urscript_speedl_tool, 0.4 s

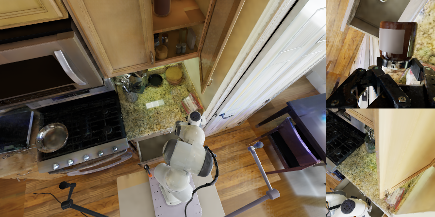R 243 1253 458, 11 97 20, -68 -7 73, 54. Camera 1400, 0 90 44, 100 0 0

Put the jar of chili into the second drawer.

speedl(in_tool([0.009, -0.045, 0.112, 0.05, 0.14, 0.28]), a=5)
rq_move(212)
